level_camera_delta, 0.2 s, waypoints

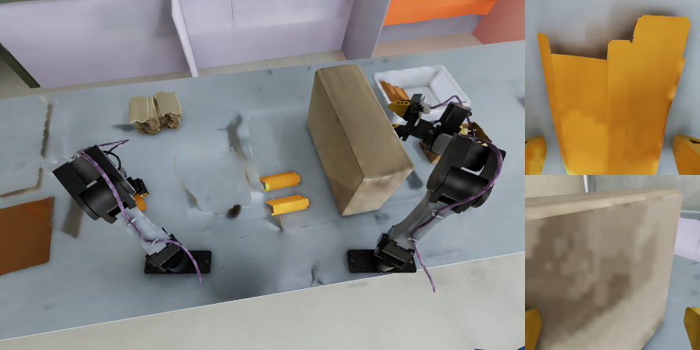R 388 673 602, -83 5 56, 56 3 83, 92. L -469 866 399, 0 100 -1, 86 0 52, 80. Camera 879, -1 87 50, 100 1 0

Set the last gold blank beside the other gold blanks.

R496498499500498500501 L501504499499502502493
